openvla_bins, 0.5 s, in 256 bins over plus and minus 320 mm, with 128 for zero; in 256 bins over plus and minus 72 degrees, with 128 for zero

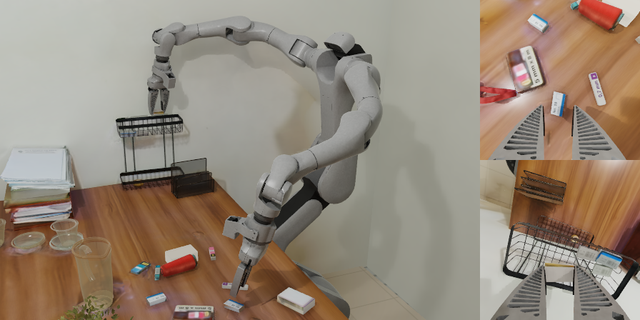R -373 -222 2304, -17 86 48, -77 19 -60, 51. L -5 371 1489, -28 88 39, 39 -27 88, 51. Camera 932, 0 -94 -34

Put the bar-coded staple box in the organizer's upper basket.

127 129 129 130 127 129 100 128 128 128 128 128 128 111
